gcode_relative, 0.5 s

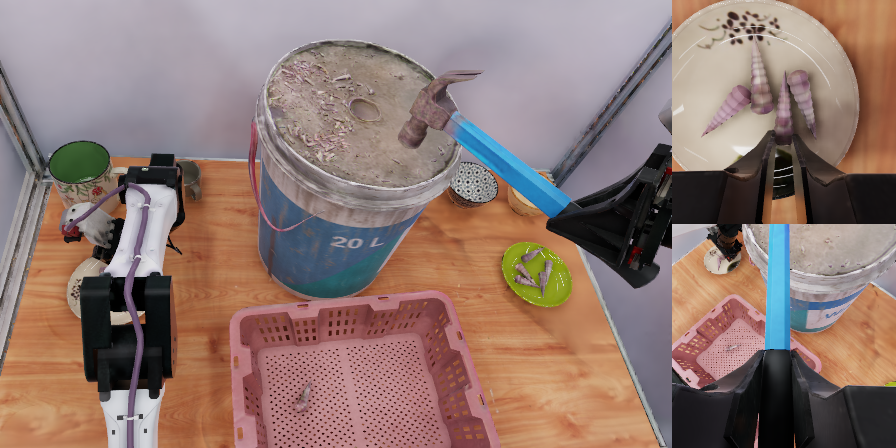R 289 -146 474, 65 66 -36, 69 -72 -7, 21. L 478 372 24, -4 58 -82, 100 0 -5, 14. Camera 6 193 867, 56 -19 -81, -10 -98 16

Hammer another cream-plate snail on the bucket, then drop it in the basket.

T1 G91 G1 X7.2 Y4.2 Z5.3 A0.6 B-0.1 C-6.0 S0.0
T2 G91 G1 X-13.6 Y-11.8 Z99.9 A-10.9 B-15.0 C4.6 S0.0
